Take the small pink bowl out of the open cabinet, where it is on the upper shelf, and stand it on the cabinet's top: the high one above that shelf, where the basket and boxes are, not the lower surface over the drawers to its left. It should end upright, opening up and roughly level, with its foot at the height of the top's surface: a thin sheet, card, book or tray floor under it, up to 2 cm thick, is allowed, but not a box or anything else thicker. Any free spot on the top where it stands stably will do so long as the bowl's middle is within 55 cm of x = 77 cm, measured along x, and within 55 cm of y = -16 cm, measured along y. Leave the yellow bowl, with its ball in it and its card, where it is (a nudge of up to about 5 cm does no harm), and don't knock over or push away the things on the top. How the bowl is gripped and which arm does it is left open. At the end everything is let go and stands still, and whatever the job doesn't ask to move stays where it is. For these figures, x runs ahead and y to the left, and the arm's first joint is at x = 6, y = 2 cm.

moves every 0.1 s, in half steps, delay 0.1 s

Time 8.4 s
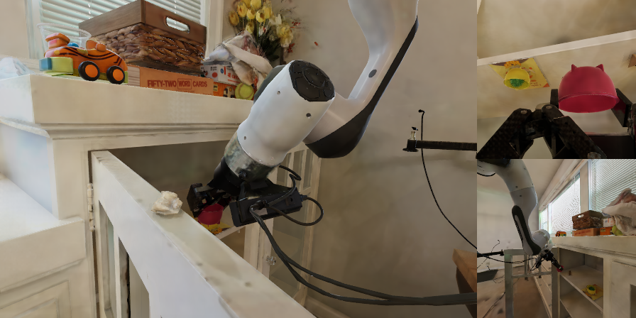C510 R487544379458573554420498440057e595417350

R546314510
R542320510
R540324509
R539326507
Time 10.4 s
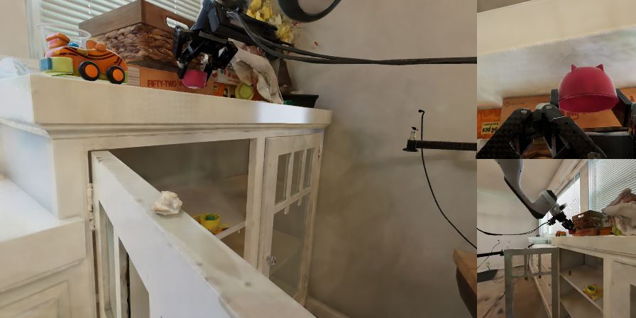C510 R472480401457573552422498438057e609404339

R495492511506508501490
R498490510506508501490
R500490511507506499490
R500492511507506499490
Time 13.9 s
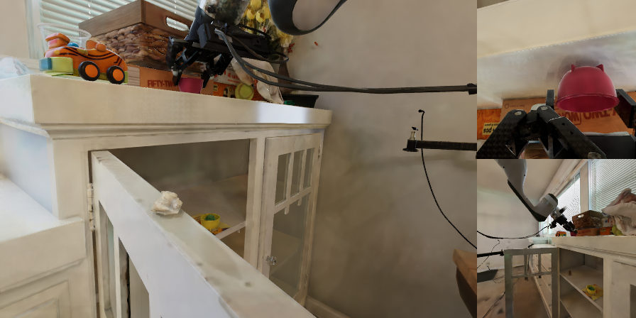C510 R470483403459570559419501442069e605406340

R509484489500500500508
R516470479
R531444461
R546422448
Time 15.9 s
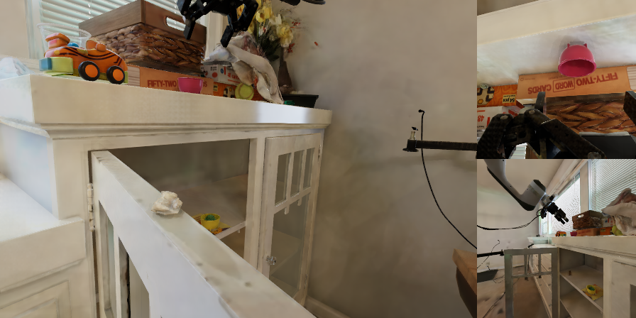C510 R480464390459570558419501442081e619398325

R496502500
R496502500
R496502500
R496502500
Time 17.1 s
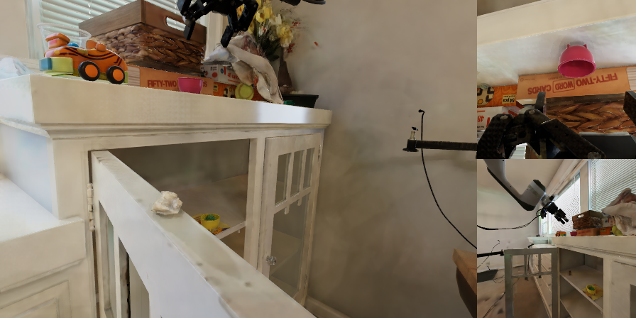C510 R480464390459570558419501442081e619398325

hold
hold
hold
hold
R497498501
done
